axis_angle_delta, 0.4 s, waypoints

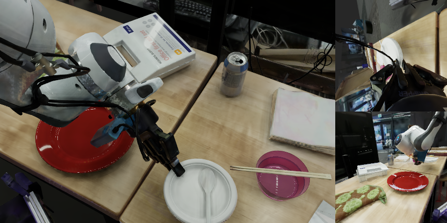R 376 7 74, 9 -81 -58, -10 57 -81, 16. Camera 142 -252 719, 39 48 -78, 78 -63 0

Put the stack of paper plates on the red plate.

position: -7.0 15.9 0.4; rotation: -0.01 -0.12 0.99 15.8; gripper: 0.0
